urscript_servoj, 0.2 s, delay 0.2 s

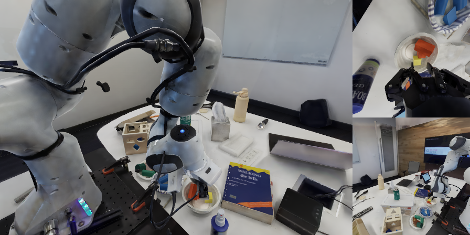R joints -53 46 21 -150 7 212 0, 392 -189 77, 34 -3 -94, 70 67 24, 48. Camera -20 -459 646, 62 64 -45, 71 -70 -2
servoj([-0.9298, 0.8037, 0.3626, -2.6226, 0.1171, 3.6956, -0.0020])
rq_move(115)

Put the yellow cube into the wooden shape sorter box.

servoj([-0.9039, 0.9221, 0.3301, -2.5248, 0.1004, 3.7268, -0.0280])
